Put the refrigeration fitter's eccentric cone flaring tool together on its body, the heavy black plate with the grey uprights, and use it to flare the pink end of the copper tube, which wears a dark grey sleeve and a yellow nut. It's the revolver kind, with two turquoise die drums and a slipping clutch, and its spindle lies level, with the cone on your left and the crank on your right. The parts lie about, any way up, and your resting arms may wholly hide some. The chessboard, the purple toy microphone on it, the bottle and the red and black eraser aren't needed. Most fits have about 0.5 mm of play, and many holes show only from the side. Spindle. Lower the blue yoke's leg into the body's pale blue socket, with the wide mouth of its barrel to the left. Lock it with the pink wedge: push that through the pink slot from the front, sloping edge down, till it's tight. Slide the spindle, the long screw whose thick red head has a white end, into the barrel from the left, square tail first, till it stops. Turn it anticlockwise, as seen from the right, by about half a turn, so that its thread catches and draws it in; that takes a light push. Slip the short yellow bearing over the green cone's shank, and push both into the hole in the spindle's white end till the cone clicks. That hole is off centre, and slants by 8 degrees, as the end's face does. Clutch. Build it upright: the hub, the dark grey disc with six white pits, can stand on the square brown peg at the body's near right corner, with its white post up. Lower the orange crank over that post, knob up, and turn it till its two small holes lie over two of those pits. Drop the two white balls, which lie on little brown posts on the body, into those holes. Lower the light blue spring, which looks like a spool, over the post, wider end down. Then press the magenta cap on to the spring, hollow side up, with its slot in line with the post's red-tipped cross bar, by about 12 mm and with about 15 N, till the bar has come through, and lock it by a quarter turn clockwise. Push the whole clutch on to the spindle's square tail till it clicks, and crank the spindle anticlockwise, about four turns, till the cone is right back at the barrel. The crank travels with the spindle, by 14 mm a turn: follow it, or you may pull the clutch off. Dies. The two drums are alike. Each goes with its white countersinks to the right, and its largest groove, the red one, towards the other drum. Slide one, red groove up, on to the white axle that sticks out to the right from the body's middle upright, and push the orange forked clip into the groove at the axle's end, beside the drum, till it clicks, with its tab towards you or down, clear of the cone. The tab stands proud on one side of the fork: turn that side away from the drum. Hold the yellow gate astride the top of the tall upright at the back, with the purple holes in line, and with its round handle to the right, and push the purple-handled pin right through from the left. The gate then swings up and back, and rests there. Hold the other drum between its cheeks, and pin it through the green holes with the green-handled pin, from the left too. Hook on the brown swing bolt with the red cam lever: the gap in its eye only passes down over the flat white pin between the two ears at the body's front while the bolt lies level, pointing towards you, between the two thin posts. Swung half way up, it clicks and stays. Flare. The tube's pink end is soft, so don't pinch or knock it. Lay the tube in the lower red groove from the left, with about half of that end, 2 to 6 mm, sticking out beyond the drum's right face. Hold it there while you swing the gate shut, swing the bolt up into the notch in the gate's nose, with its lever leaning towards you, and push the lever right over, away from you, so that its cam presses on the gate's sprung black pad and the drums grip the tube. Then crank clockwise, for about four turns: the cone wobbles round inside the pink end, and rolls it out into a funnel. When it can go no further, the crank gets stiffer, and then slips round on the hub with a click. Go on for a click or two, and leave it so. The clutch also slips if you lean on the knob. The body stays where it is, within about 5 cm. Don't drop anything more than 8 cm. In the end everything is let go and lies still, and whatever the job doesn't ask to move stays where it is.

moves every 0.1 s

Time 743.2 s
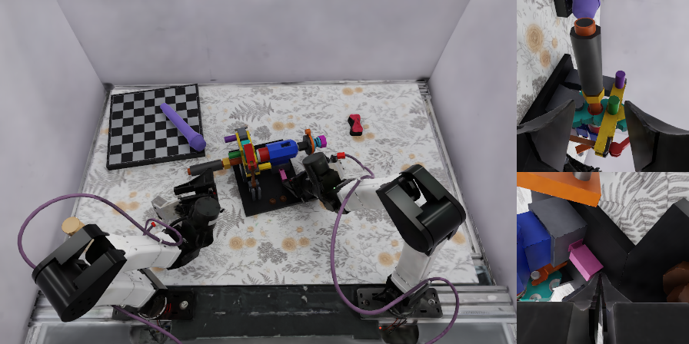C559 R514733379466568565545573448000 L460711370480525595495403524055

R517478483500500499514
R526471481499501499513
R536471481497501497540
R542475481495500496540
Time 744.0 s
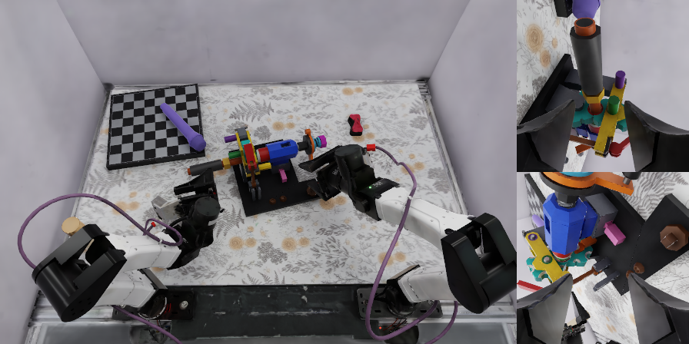C559 R527712373465563569541577451059 L460711370480525595495403524055

R510519490492499494500
R508517493494499495500
R508515495495499496500
R507513497496500496500
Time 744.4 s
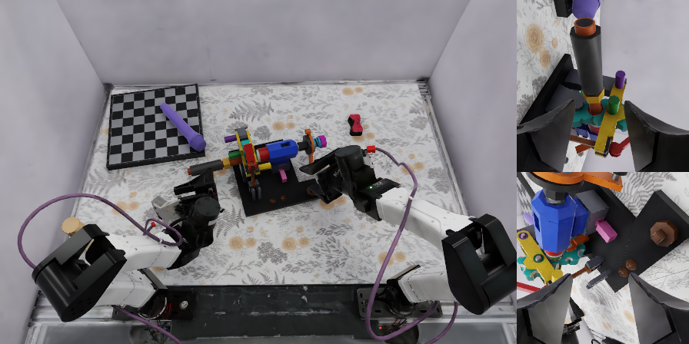C559 R528714371465565567543575450059 L460711370480525595495403524055

R507512497496500496500
R505510498497500497500
R503508499
R502505500
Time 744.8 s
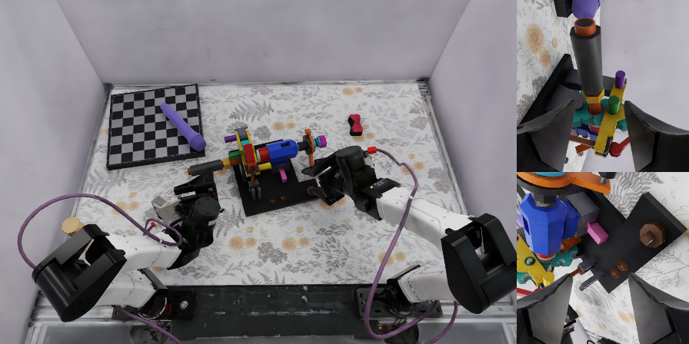C559 R529715371466568565545573448059 L460711370480525595495403524055

R501503500
R500501501
hold
hold
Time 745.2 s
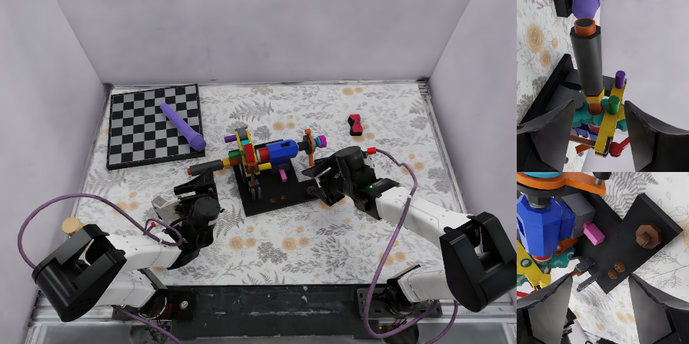C559 R529717371467569565546571447059 L460711370480525595495403524055

hold
R499498501
R499498501
R499498501
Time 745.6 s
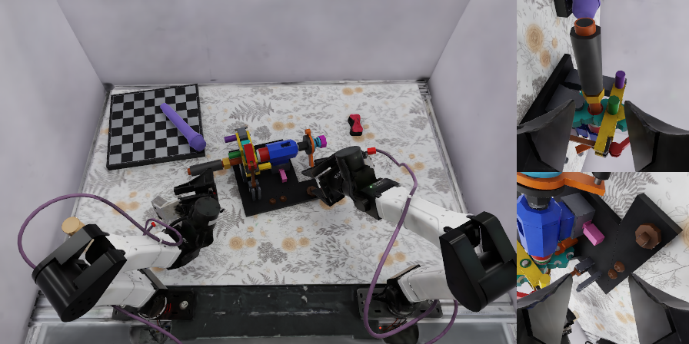C559 R529717371467569565546571447059 L460711370480525595495403524055

R499498501
R499498501
R499498501
hold
